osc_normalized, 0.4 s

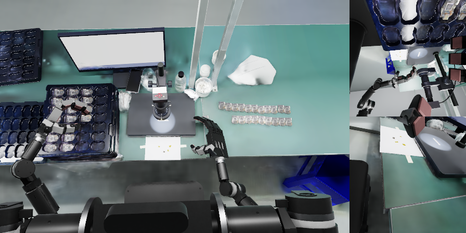R 414 -190 72, 52 84 15, 60 -24 -76, 117, tips -37 85 166, 68 209 226, 67 236 200, 62 257 170. L 459 359 331, 25 -88 40, -61 18 77, 86, tips -26 -96 161, 0 -184 190, -5 -210 167, -5 -228 136. Camera 60 -48 1466, 34 -2 -94, -4 -100 1

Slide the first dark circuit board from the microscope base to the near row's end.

[0.000, -0.016, -0.001, 0.000, 0.000, 0.000, -1.00, 0.000, 0.000, 0.000, 0.000, 0.000, 0.000, 0.000, 0.000, 0.000, 0.000, 0.000, 0.000, 0.000, 0.000, 0.000, 0.000, 0.000, 0.000, -0.41, 0.000, 0.000, 0.000, 0.000, 0.000, 0.000, 0.000, 0.000, 0.000, 0.000, 0.000, 0.000]
